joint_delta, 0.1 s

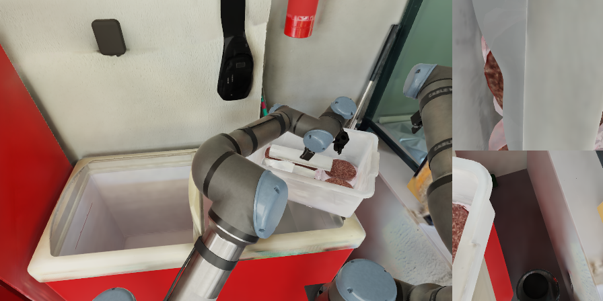R joints -120 -76 -101 -76 94 -13, 345 -631 372, 29 -9 -95, -29 -96 0, 88. L joints -137 -138 -54 -66 111 70, 550 -352 151, 40 8 -91, -84 44 -33, 88. Camera -204 62 856, 74 -8 -67, -11 -99 0

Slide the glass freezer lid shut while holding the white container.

L544589436446454474500
